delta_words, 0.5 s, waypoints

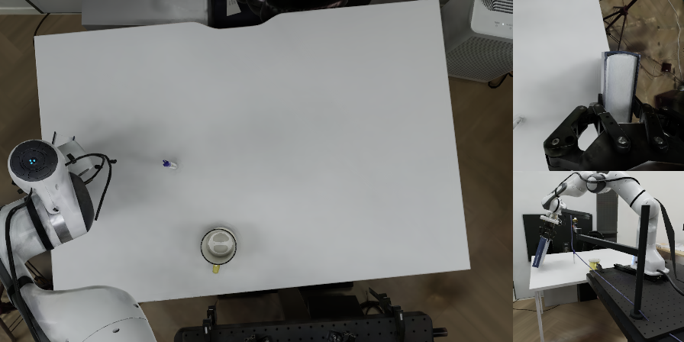R -463 995 -1, -35 93 -14, -93 -32 17, 45. Camera 1237, 1 100 4, 100 -1 0

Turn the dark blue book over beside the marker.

R right 53 down 51 near 50 tipaway 12 cw 5 tipleft 17 close 40
